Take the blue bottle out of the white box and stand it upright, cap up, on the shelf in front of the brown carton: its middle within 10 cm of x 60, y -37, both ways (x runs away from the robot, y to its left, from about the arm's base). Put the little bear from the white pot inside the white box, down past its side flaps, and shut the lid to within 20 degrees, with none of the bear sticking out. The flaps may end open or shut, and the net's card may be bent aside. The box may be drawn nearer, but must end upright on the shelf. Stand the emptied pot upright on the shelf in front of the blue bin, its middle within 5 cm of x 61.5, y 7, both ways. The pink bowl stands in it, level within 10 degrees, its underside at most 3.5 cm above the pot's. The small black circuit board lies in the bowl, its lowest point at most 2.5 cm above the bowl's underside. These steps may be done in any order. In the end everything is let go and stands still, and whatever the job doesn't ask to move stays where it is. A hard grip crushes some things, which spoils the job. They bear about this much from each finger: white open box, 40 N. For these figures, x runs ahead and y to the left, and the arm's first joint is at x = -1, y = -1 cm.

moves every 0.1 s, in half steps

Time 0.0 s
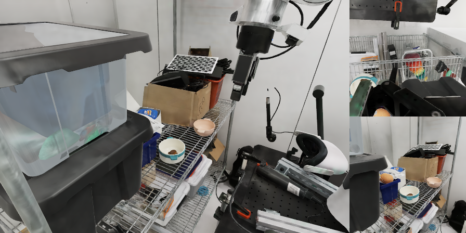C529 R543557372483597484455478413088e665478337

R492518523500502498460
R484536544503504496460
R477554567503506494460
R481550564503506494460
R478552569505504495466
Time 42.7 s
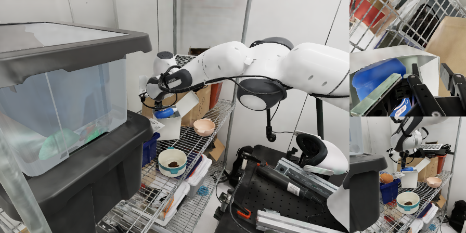C529 R478627503483589541486456589036e567543390

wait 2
R496498510
R495496517504500499500
R499486520506498501500
R500474524510498502500
R503464533510496504500
R510460538507496505500
R516464547503496507500
R523468557499496506500
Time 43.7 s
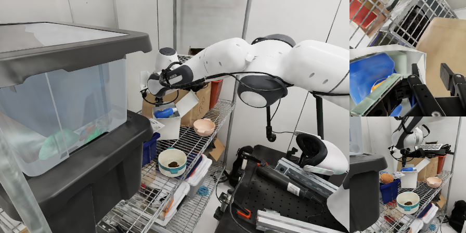C529 R479622508480588544486453587036e568542391

R528480562493494507500
R528490564489494506500
R539482533483494505500
R548468504477494506500
R553470464473494506500
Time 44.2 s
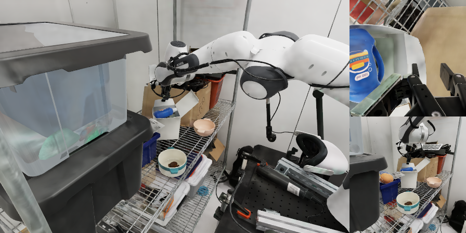C529 R487618515476590536486460591036e573538397

R556474432469494505500
R556484418469494503500
R548492429475494502500
R547496435478496500500
R544498445482498499500
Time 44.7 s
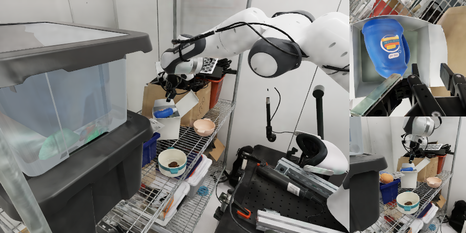C529 R494616504473594521484474595036e576524395

R542498454484498499500
R539496464486498500500
R533494471488500500500
R530494481490500500500
R527494484492500501500
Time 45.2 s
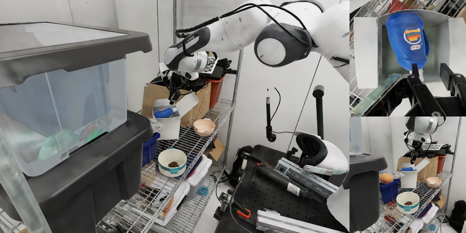C529 R498616497472595513483481597036e578518392

R526494488494500501500
R526494490494500501500
R523494494494500499500
R520494499
R515494505
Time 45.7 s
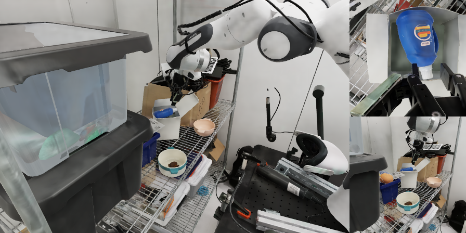C529 R500616493472595510482485597036e579515392

R513494508
R512494510
R512494512
R512496512
R510496512
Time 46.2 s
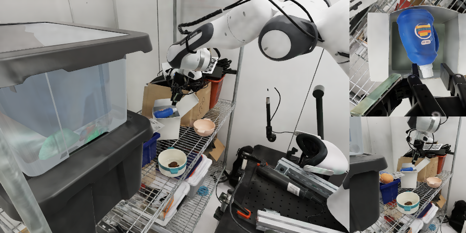C529 R501615493472596510483485597036e579514392

R509498510
R505498507
R501500504
hold
hold
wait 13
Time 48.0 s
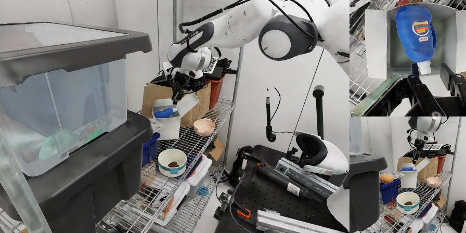C529 R502615494472596510483485597036e579514392

R503526507498504500518
R504546511498506500518
R506554513498506500515
R501558516498506500505
R495552519500506502500
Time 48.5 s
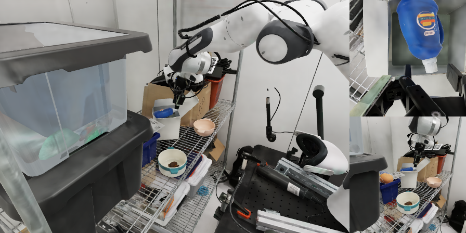C529 R504622494475596508483488598054e579517393

R491540519501506504500
R487532518501506504500
R487526518503506505500
R485524518503506505500
R485524516503506507500
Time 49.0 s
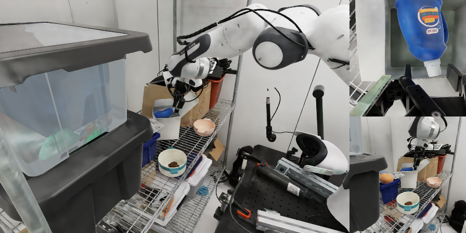C529 R504627495475597507483488598054e578521395

R487526516503506507500
R487526516503506505500
R489522516503506505500
R489516516503506505500
R489510514503506507500
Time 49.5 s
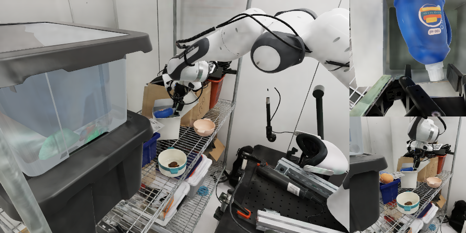C529 R503630495475597508483488598054e577523396

R489506514501506506500
R491504515501506506500
R492504513501506504500
R494506511501506504500
R495506507
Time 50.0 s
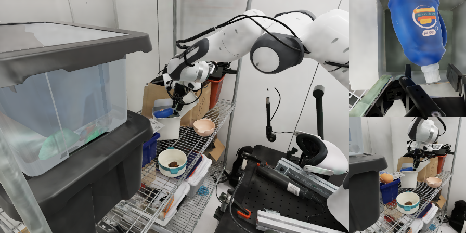C529 R502630497473596509485487598054e577524396

R495504503
hold
hold
hold
hold
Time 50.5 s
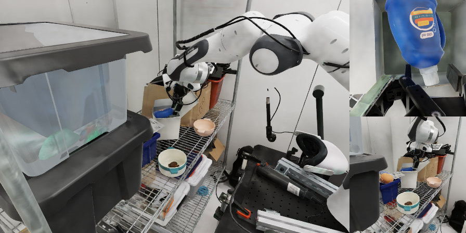C529 R502631497473596509486487598054e577525397

hold
hold
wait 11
R502500498500498498460
R502500498500498498460
R502500498500498498460
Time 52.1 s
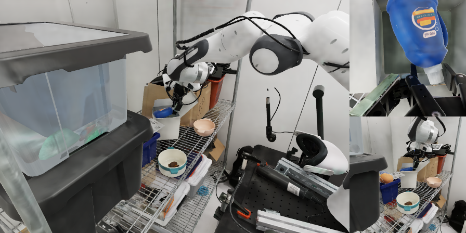C529 R502631497473596509487487598035e577525397

R502498498500498498460
R502498498500498498470
R502498498500498498479
R502498498500498498481
R502498498500498498481
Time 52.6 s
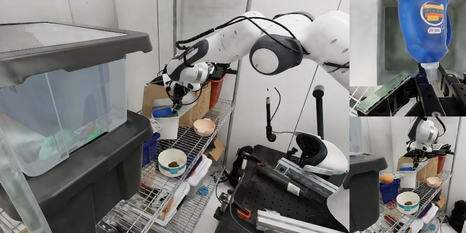C529 R502631497473596509486487598019e577525397

R502500498500500498481
hold
hold
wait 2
R505472497
R509444495
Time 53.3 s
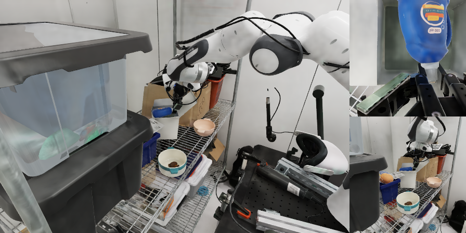C529 R502630497474596509485486598019e577523396

R513400496500500500490
R515364494502500498490
R542350493508492491490
R568350491513486482490
R593366491519482473490
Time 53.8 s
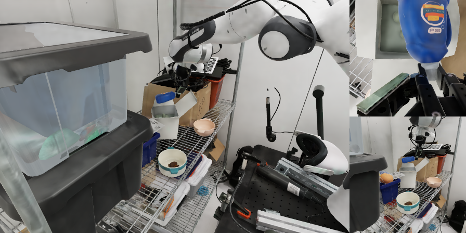C529 R508606501480597515479481596019e581512391

R607378490521478469490
R611390488524474467490
R611394488524470466490
R607406490524468466490
R603416493524466466490
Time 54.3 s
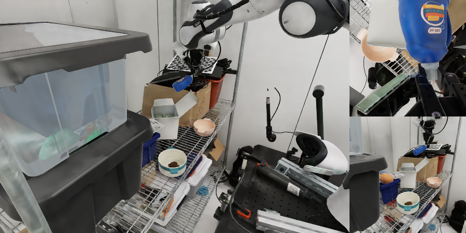C529 R530584503502595530461473588019e586498381

R595440500524464467490
R588460507525464470490
R556482503517470481490
R549500508518470479490
R550510517520468475490
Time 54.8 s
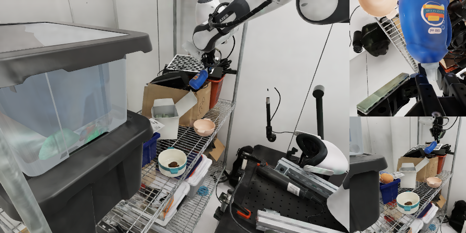C529 R547578507516588544443472577019e590492375

R555526525525464472490
R556540530525464470490
R536538524520470477490
R530548529518472477490
R522556536520472477490
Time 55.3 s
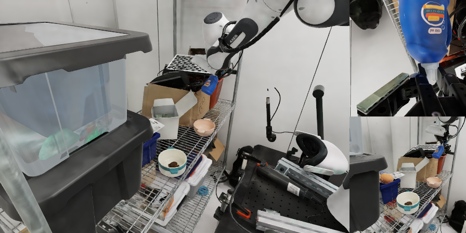C529 R559585512523579557428474564019e588493373

R522558540520472475490
R523568542523472473490
R521572544523472471490
R519572546523472473490
R515576545525472472490
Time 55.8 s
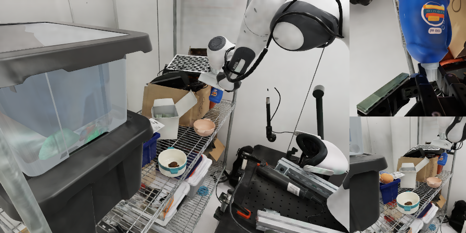C529 R567598518526568569416480551019e578504375

R512580547527472472490
R507574542527474474490
R497580540527474472490
R488580536527474472490
R480574533525474474490
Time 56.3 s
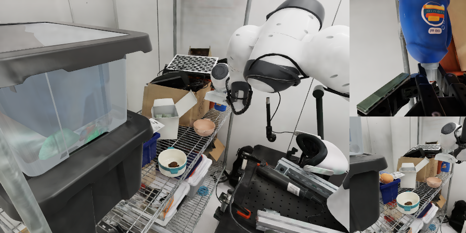C529 R573612523527554579408489539019e565526375

R465562527524476476490
R454550523521478481490
R446540517519480485490
R447532513514482490490
R454528510512486492490
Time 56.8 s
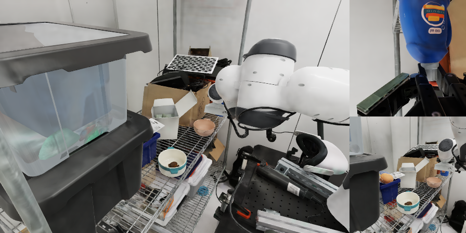C529 R570620525526543586405498530019e559546371

R460524511509486495490
R464524510507488495490
R466526508507488497490
R466528507507488497490
R466526507504490499490
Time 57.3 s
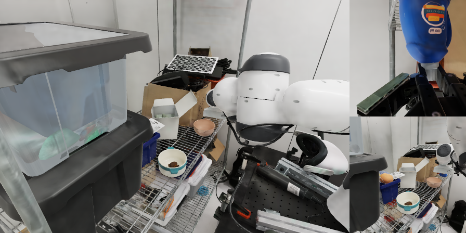C529 R567622525525539589404501527019e558553369

R471522505504490499490
R475518506502492500490
R477514506502492502490
R479514507500494502490
R479514505500494502490
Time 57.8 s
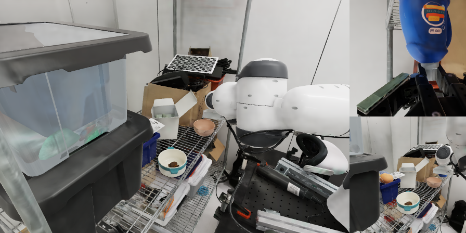C529 R566623525524537590403501526019e558556368

R481514505500494502490
R487514504
R495510503
R500506502
hold
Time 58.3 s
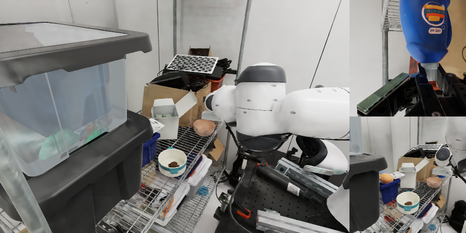C529 R564625526522537590403500523019e558559368

hold
hold
hold
hold
hold
hold
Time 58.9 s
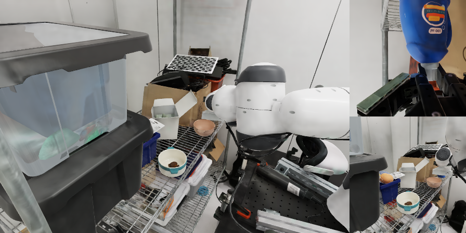C529 R564625526522537590403500523019e558559369

hold
hold
R500516498499500504490
R500528500
R500538502501500506490
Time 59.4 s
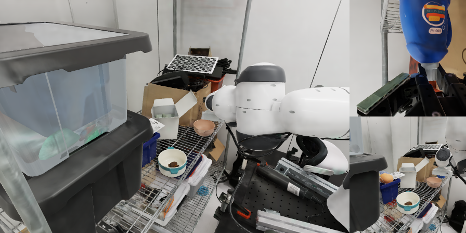C529 R564627526521538590403499523019e558559369

R499538504503500507490
R501534506503500505490
R501528506
R501526506
R501526506
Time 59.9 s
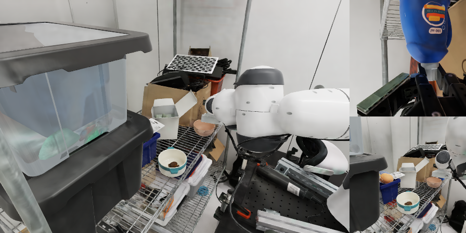C529 R563631526521539590403497523019e558562370

R501526504
R503526505506500501490
R503520505506500501490
R503516505506500501490
R503512505506500503490
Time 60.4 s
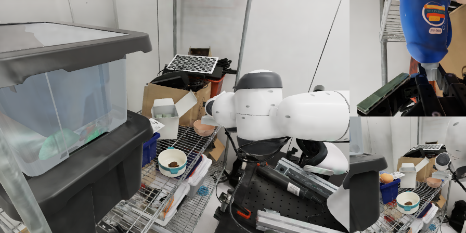C529 R563634526520539590403498523019e559564370

R503508505506502503490
R503506505506502503490
R504506503506502503490
R504506503
R504504503
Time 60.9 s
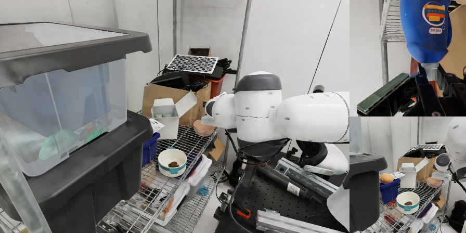C529 R563634526520538590403496524019e559565370

R502504500
R500504498
R501504496
R499504496
R499502496
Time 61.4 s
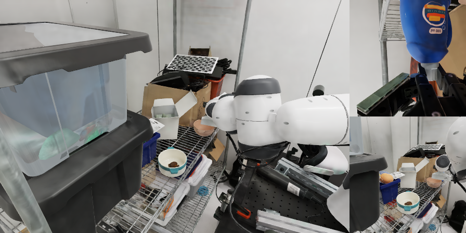C529 R564634527520537591403496523019e559567370

R501502496
R501502496498500500535
R501502496498500500535
R501504496498500500535
R501498496500500500525
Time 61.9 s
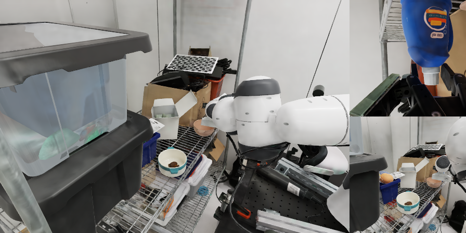C529 R564636527520537591403496523043e559568370

R498494498500500500516
R498492500500500500506
R498492500
R500492500
R500492500
R500492500
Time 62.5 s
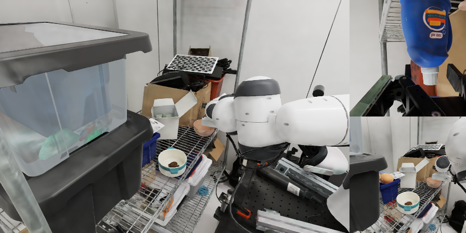C529 R563635527520537591403496523054e559568370

R500494498
R502496498
hold
R497488469
R491478444
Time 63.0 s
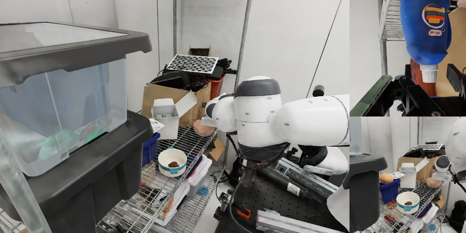C529 R563634526520537591403496523054e559567368

R499466419
R510462402
R525462403
R525468401490498498500
R521474398484494497500
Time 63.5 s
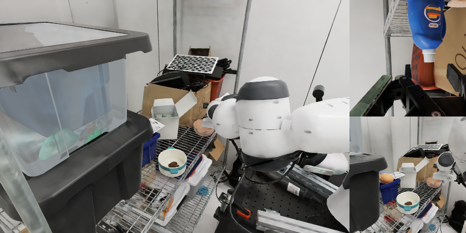C529 R563628511519536591403497522054e556562354

R514478395478490496500
R512486417480492497500
R500492415474488496500
R489496411469486493500
R479498407465482492500
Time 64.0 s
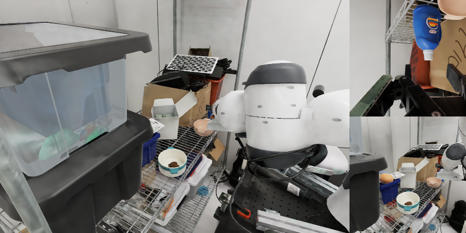C529 R563625497514545588401502515054e556550345

R475496398463482494500
R469494393459480493500
R473494396461480493500
R469494395459480493500
R469494395459480493500
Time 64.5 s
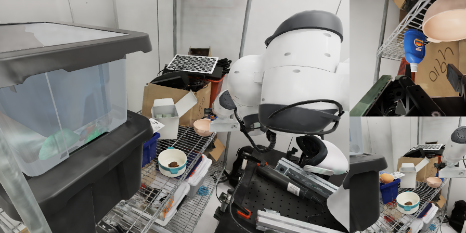C529 R556625480507560579400508502054e561527343

R472494402461482493500
R470494402461482493500
R466494399461480491500
R467494407463480492500
R461494408463480492500
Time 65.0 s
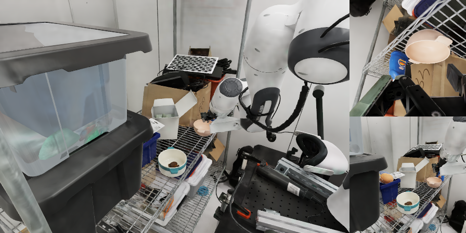C529 R549625464501575566402512488054e572506346

R456494410461480491500
R459494420463482494500
R453492427463480494500
R448488436463480494500
R450484447466480494500
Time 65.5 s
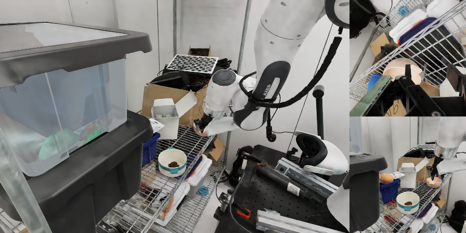C529 R539628447498588548405513473054e586490356

R445484454468480495500
R443488456469482493500
R448498459471484491500
R444506458471482489500
R442516458469482489500
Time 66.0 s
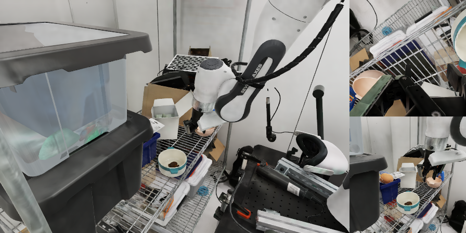C529 R526626435495596529410509458054e595486366

R446520460472484487500
R444524462470484487500
R441530464470484487500
R442536470472484487500
R460538487479490490500
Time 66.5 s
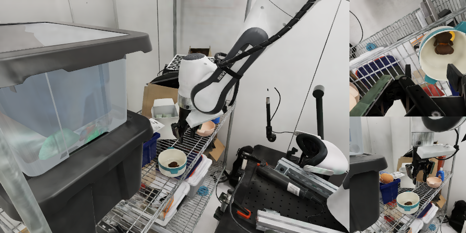C529 R514626424497599511416504446054e594487369

R467542492481492491500
R473542493483494491500
R475540494484494489500
R476536496485496491500
R480534499487498492500
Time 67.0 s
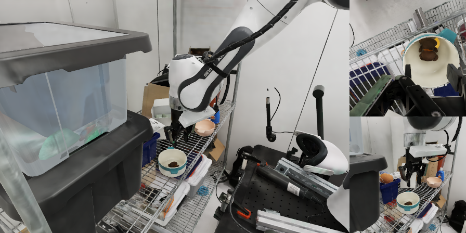C529 R508628420499600503420501440054e590491372

R486534502489500492500
R489534502489500492500
R489534502489500492500
R489534502489500492500
R491534505491500492500
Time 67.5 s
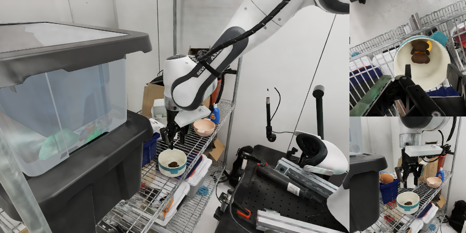C529 R505628418501600499422500437054e588492373

R496534510493502495500
R502532512495504495500
R506532513495504495500
R508530513495504493500
R506530513495504495500
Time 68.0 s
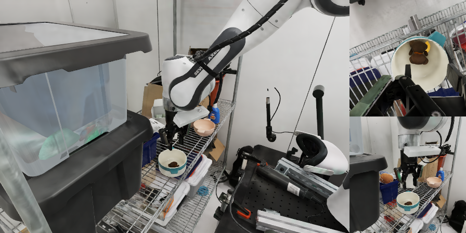C529 R505629418502600497422499437054e587494374

R504526513497504495500
R501520508
R499510504
hold
R498494498
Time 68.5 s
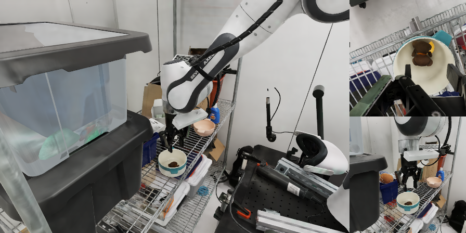C529 R505633419503600496422500438054e585496375

R501492496
R503494496
R505496497
R505496497
R507496497
R507496497
R507496497
R507496497
R507496497
R507496497
R504498499
hold
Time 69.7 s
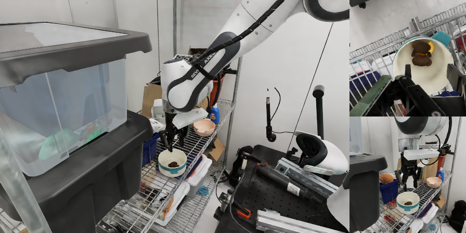C529 R505632419503600495422500438054e586496375

hold
hold
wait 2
R495530503500508500500
R491560507500516500500
R488574508500518500500
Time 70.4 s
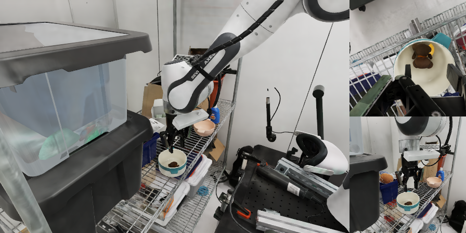C529 R506634418504600495419500441054e585497375

R486594512502516500500
R482598513502514500500
R480582513502510502500
R476572512502506502500
R476562512
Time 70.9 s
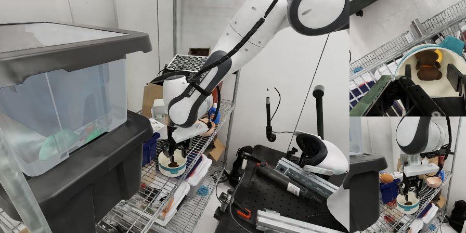C529 R507647418504600494415500447054e580503378

R476556512
R476546510
R476542510
R476540508
R476540508
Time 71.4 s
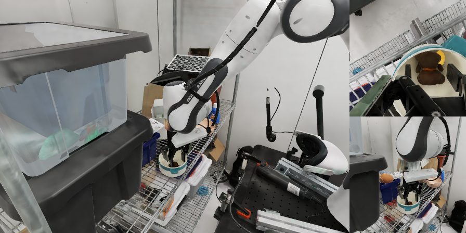C529 R507652419504600494415501447054e578506379

R479540507
R479540507
R479540505
R479536505
R477530504
